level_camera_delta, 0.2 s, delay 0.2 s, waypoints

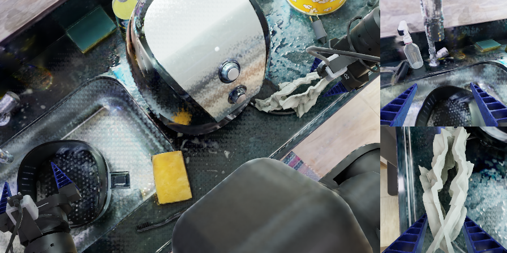R 302 993 326, -43 85 -30, -54 2 84, 55. L -325 897 100, -41 30 86, 91 4 42, 96. Camera 1013, 0 98 22, 100 0 0

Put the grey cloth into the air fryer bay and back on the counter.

R500498502500500500526 L522500494493512503492
